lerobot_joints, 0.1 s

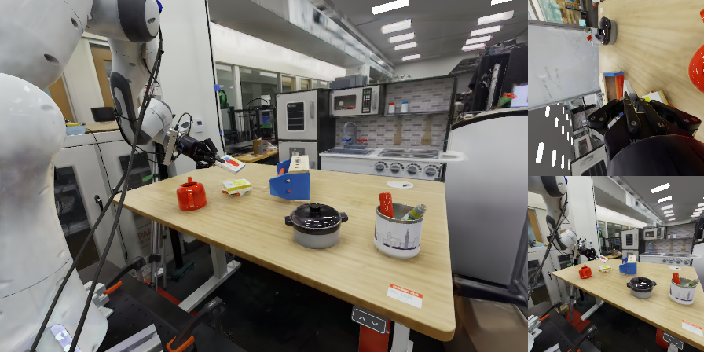R joints 15 36 28 -102 -70 89 55, 571 178 148, 29 -82 -49, -12 48 -87, 14. Camera -24 -431 331, 79 55 -28, 55 -83 -8
{"j1.pos": 14.7, "j2.pos": 36.1, "j3.pos": 27.9, "j4.pos": -102.3, "j5.pos": -70.0, "j6.pos": 89.0, "j7.pos": 54.5, "grip.pos": 16}

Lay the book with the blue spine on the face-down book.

{"j1.pos": 19.7, "j2.pos": 50.7, "j3.pos": 24.5, "j4.pos": -83.3, "j5.pos": -71.0, "j6.pos": 83.4, "j7.pos": 49.9, "grip.pos": 0}
